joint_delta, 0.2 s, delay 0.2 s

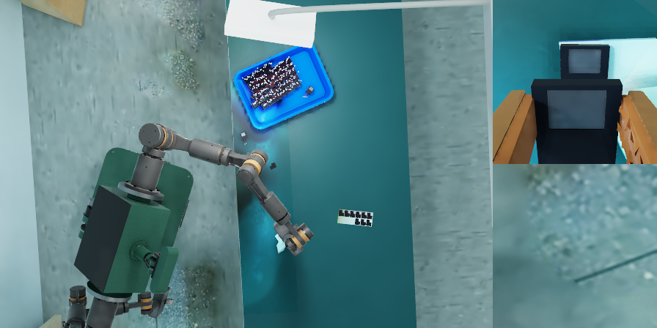R joints 117 -89 73 77 -9 -50 -159, 305 -417 -416, 16 0 -99, 0 -100 0, 72. L joints -61 88 36 -43 54 -79 93, 742 175 68, 0 0 -100, 81 -59 0, 24. Base. Camera 508 453 1976, -1 -3 -100, 95 31 -2

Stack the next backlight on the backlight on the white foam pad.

L510506504517497500506497 B500500498
